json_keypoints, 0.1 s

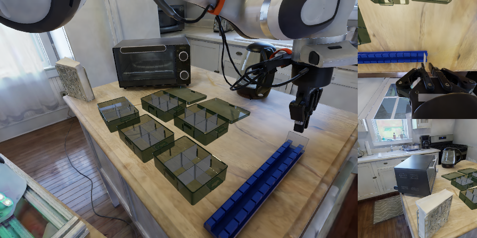R 512 -617 95, -3 -13 -99, 95 -31 1, 22. Camera 9 -560 384, 71 45 -54, 52 -85 -4
{"arm": {"points": [515.3, -601.6, 213.6, 492.0, -610.9, 94.4, 531.7, -624.0, 95.0]}}

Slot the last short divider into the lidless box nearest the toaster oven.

{"arm": {"points": [518.1, -602.3, 212.6, 492.9, -612.4, 93.9, 532.9, -625.0, 93.9]}}
